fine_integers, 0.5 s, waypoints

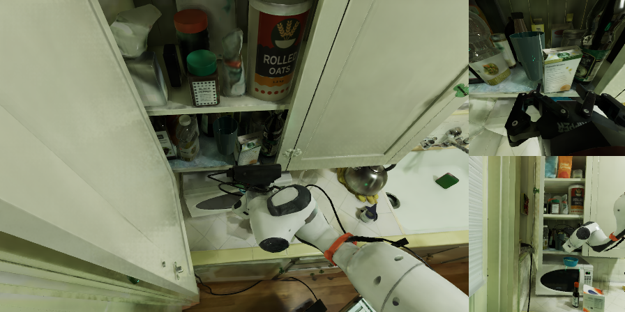R 669 -22 406, 86 -36 -35, -41 -91 -8, 88. Camera 312 252 1088, 49 -29 -82, -51 -86 1
66928,-2182,40591,23807,-5870,16721,8818

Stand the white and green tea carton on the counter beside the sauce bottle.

70070,-3740,39816,23855,-5946,16810,8756
